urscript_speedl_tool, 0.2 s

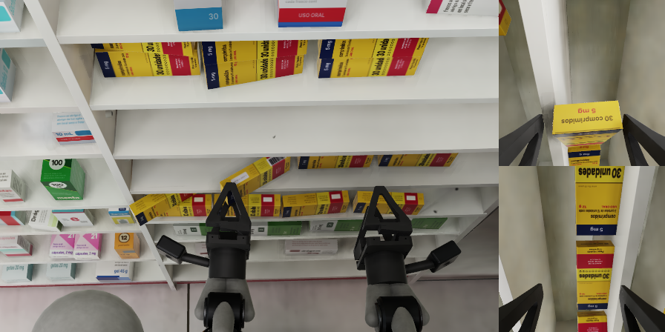R 196 901 329, -2 10 99, 0 99 -10, 67. L -30 929 350, 3 -3 100, 1 -100 -3, 67. Camera 810, 0 92 40, 100 0 0

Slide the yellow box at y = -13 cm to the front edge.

speedl(in_tool([0.000, 0.000, 0.000, 0.00, 0.00, 0.00]), a=5) # right
rq_move(64) # right
speedl(in_tool([-0.003, -0.001, -0.062, 0.00, 0.00, 0.00]), a=5) # left
rq_move(61) # left
